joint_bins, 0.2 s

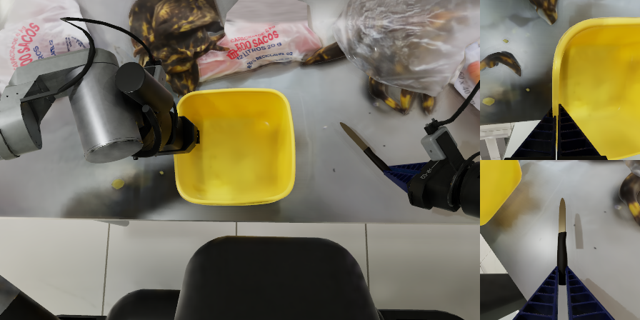R joints 28 -80 -25 -126 -113 53 -118, 292 -269 52, 36 61 -71, 64 -71 -29, 12. L joints 72 144 97 -121 109 72 16, 316 122 118, 9 -16 -98, 5 -98 16, 5. Camera 137 -9 861, 21 3 -98, 1 -100 -3

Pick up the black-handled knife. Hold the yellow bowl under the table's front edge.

128 128 128 128 128 128 128 0 128 128 128 128 128 128 128 0
